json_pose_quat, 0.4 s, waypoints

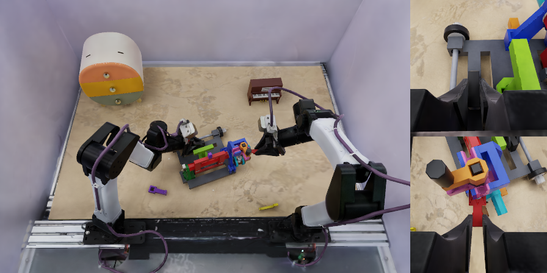R 241 -170 149, 0 86 -51, 100 0 0, 13. L 323 25 44, 33 -91 -26, -94 -35 1, 14. Camera -162 13 966, 49 -1 -87, -1 -100 0
{"right": {"position": [0.241, -0.170, 0.149], "rotation": [0.351, -0.614, -0.614, -0.351], "gripper": 0.013}, "left": {"position": [0.323, 0.025, 0.044], "rotation": [0.349, 0.653, -0.453, 0.496], "gripper": 0.014}}

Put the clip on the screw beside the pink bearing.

{"right": {"position": [0.241, -0.164, 0.149], "rotation": [0.353, -0.617, -0.610, -0.348], "gripper": 0.000}, "left": {"rotation": [0.347, 0.657, -0.448, 0.497], "gripper": 0.000}}
